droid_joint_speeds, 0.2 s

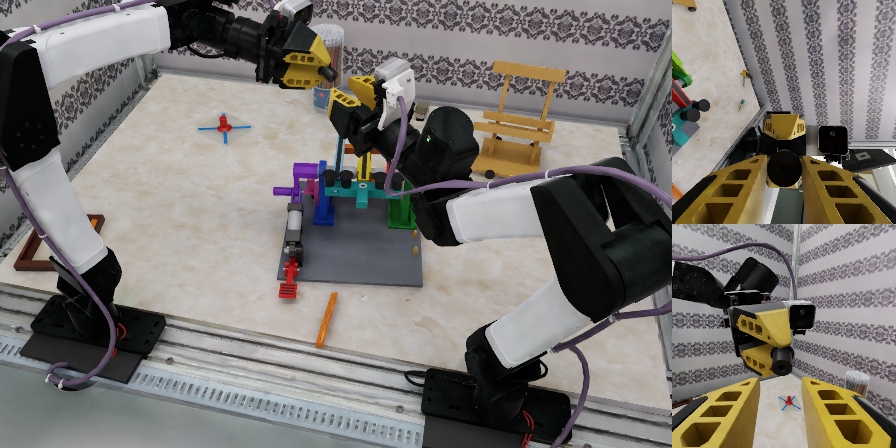R joints 40 70 27 63 -15 0, 260 -31 322, 54 78 31, 81 -58 6, 29. L joints -22 87 80 -26 65 -47, 284 10 338, -4 -97 -24, -23 -22 95, 23. Camera -433 -181 755, 69 17 -70, 23 -97 -1

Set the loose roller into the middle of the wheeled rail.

[-0.14, -0.19, 0.08, -0.45, -0.04, 0.07, 0.69, -0.14, 0.13, 0.12, -0.21, -0.33, 0.60, 1.00]
